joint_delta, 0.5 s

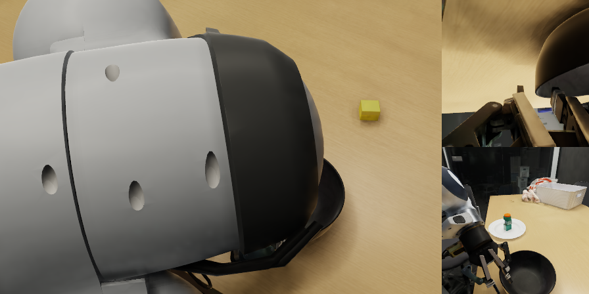R joints -25 -14 22 -166 -64 125 158, 279 -187 78, -11 -78 -62, 95 -26 16, 35. Camera -187 2 856, 63 -13 -77, -20 -98 0

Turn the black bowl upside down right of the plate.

R484516493501477523511501
